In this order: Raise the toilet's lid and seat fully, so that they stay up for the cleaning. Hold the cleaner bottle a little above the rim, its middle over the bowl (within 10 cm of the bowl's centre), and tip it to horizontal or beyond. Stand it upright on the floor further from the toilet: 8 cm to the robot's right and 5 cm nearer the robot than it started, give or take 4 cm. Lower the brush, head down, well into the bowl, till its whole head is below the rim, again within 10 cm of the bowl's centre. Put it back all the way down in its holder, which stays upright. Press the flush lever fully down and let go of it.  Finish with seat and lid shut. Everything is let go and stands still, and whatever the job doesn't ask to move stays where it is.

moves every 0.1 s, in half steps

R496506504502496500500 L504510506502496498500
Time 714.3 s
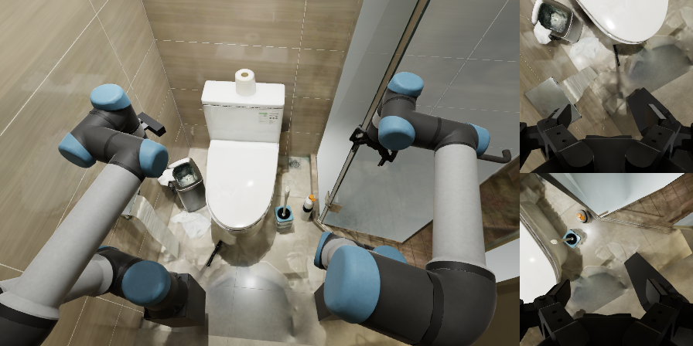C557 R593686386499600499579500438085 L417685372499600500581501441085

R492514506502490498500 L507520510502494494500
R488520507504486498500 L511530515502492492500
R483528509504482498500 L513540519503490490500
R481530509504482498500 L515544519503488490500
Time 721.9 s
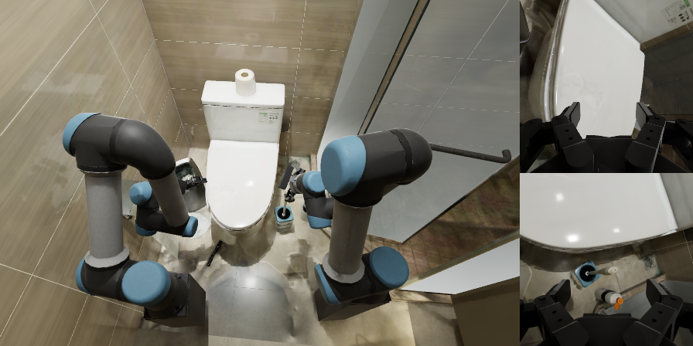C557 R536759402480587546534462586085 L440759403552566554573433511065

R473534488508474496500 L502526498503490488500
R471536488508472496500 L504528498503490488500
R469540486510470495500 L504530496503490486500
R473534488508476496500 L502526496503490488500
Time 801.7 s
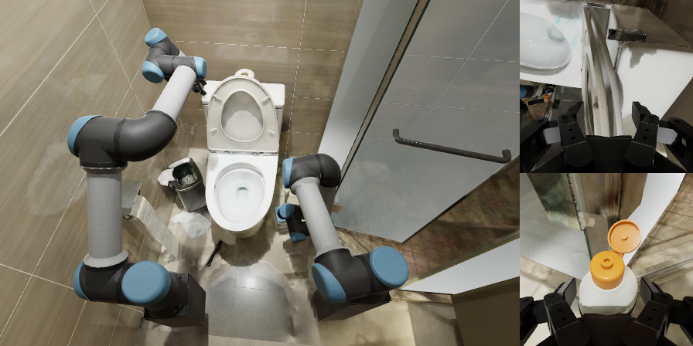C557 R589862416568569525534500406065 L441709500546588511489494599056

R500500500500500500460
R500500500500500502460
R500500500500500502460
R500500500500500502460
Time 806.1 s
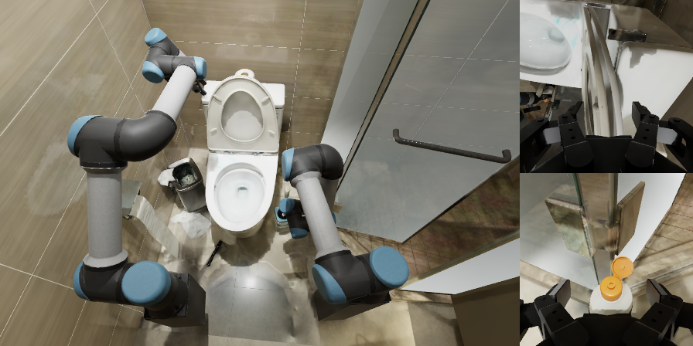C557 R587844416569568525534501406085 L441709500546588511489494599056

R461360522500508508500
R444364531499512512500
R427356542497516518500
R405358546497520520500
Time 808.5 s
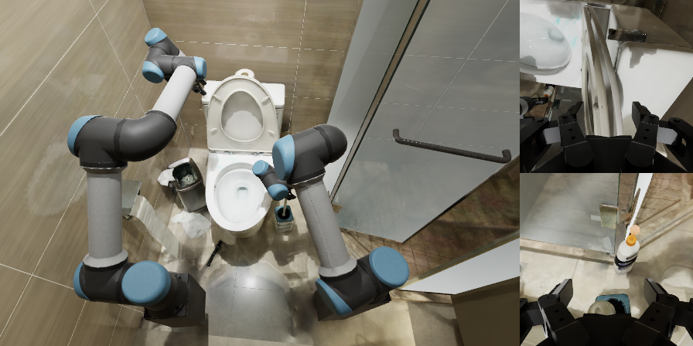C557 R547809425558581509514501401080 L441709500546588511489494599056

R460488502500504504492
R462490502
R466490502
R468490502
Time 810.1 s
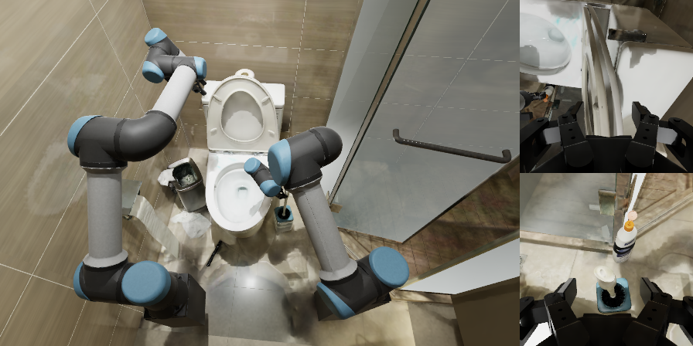C557 R537808424556583506511500401072 L441709500546588511489494599056

R488492501
R488492501
R488492501
R488492503
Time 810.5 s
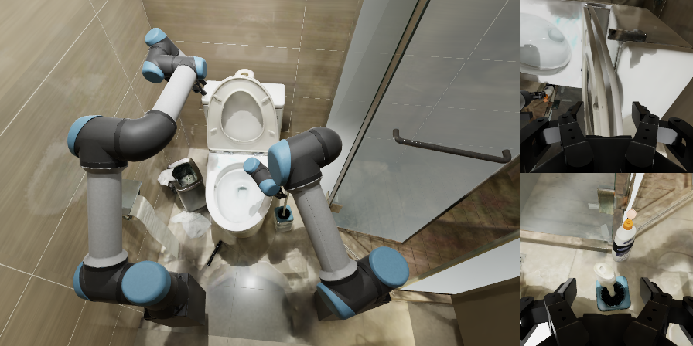C557 R536808424556583505511499401072 L441709500546588511489494599056

R488492503
R488492503
R488492503
R490492501
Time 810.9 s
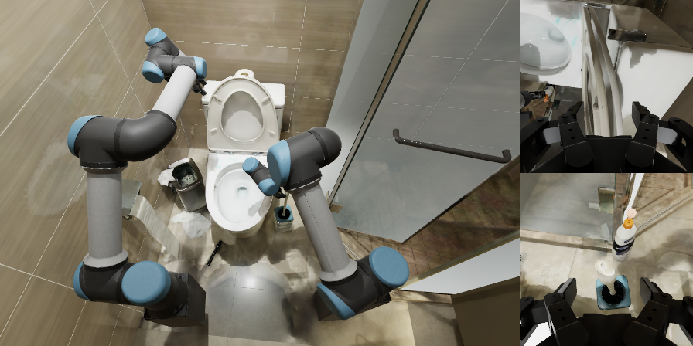C557 R535808424556583505510499401072 L441709500546588511489494599056

R492492502
R494494502
R494494502
R496494502
R496494502
R498494502
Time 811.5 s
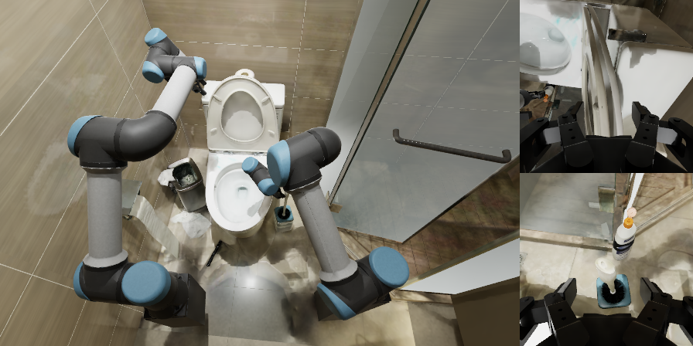C557 R535807424555583506510500401072 L441709500546588511489494599056

R498496502
hold
hold
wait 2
R508510500500502500494
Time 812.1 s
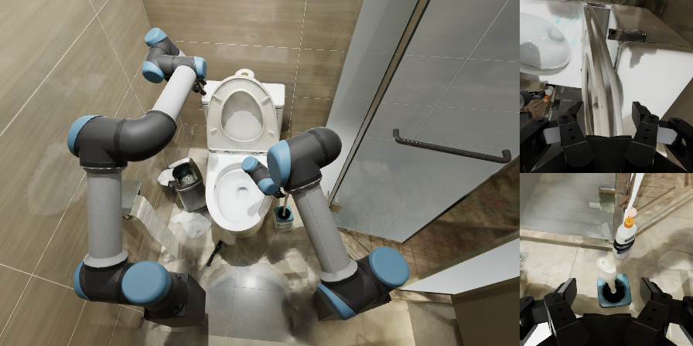C557 R534806424555583506510500401072 L441709500546588511489494599056

R512518501500502500494
R518526503500502500494
R520532501
R522534501
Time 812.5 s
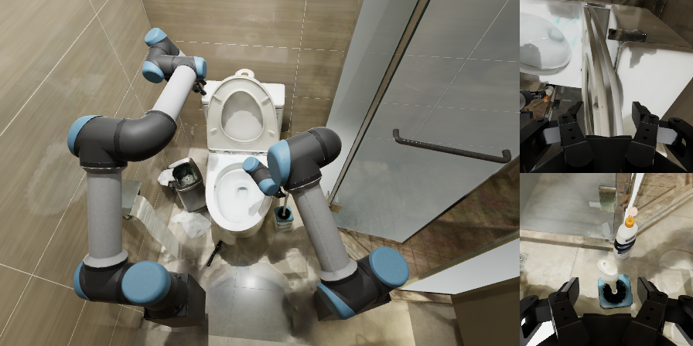C557 R535808425555583506510501400066 L441709500546588511489494599056

R522534499
R520530499
R520528497498500498494
R518526497498500498494
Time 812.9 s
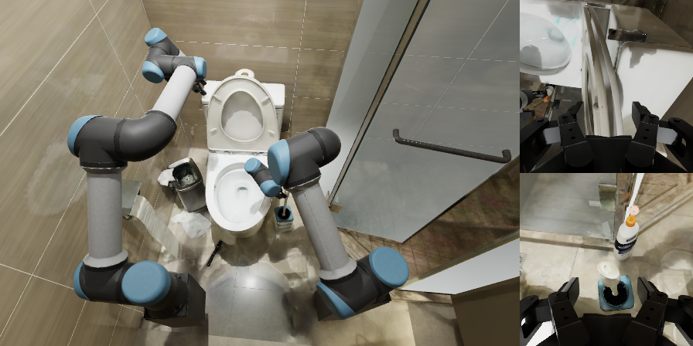C557 R537811425555583506509501400066 L441709500546588511489494599056

R518524497498500498494
R518524497
R518522499
R516520499
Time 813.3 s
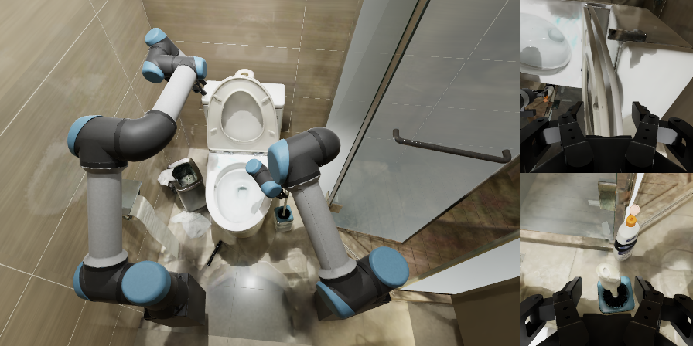C557 R538813426555583505509500400060 L441709500546588511489494599056

R516520499
R516518497
R514516497
R514516497
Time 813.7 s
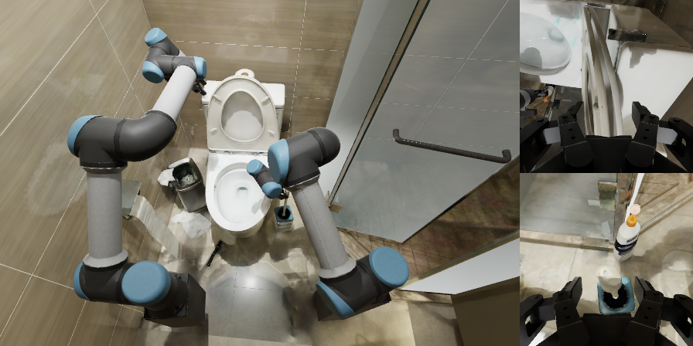C557 R539814426555583505509500400060 L441709500546588511489494599056

R512514497
R512514497
R512514497
R512514497
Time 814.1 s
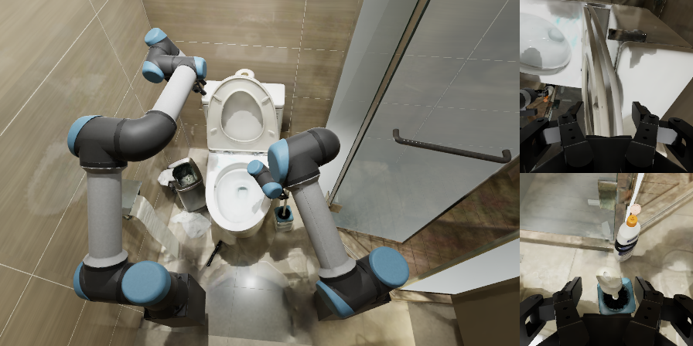C557 R540815426555583505509500400060 L441709500546588511489494599056

R512514497
R512514497
R512514497
R514514497
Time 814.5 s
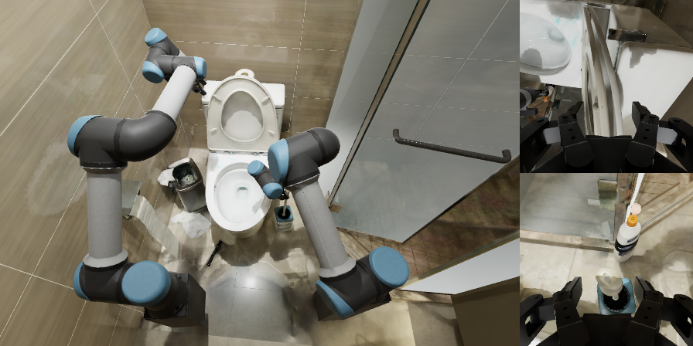C557 R540816426555583505509500400060 L441709500546588511489494599056

R514514497
R512514497
R512512497500500498460
R510510497500500498460
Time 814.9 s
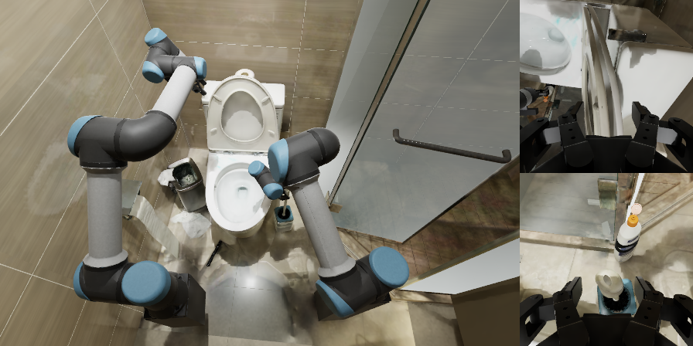C557 R541817426555583506509501400060 L441709500546588511489494599056

R508508496498500498460
R508508496
R508508494498500498460
R508506496498500498469
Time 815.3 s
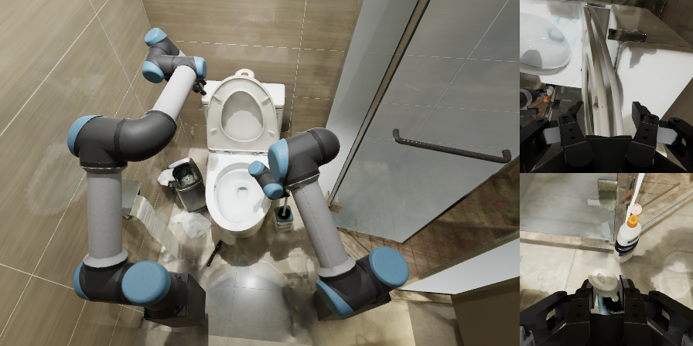C557 R541817426555583505509500400025 L441709500546588511489494599056

R506506496500500498475
R504506496500500498475
R502506496500500500475
R502506496
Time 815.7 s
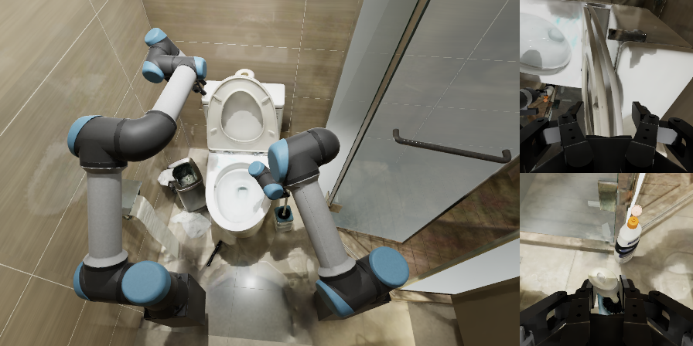C557 R542817426556583506510500400025 L441709500546588511489494599056

R502506496
R502506496
R502506496
R500506496
R500506496
R500506496
R500506496
R500506496
R500506496
R500506496
R500506496
R500478496
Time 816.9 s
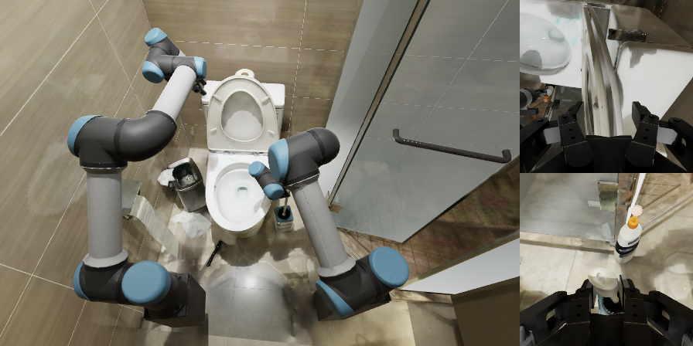C557 R542817426556583506510501400025 L441709500546588511489494599056

R500452496
R500426496
R500404498
R500394498
